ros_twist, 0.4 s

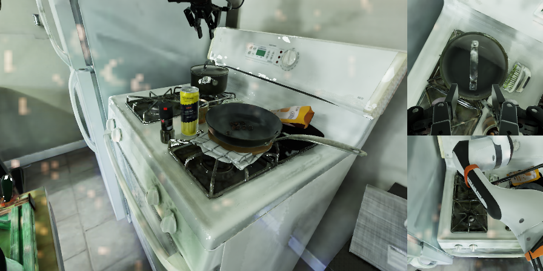R 749 291 265, 37 13 -92, 39 -92 2, 47. Camera 231 -365 341, 53 66 -53, 79 -61 4

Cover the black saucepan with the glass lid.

twist: {linear: {x: -0.052, y: -0.020, z: 0.063}, angular: {x: 0.01, y: -0.01, z: 0.00}}
gripper: {position: 0.046}
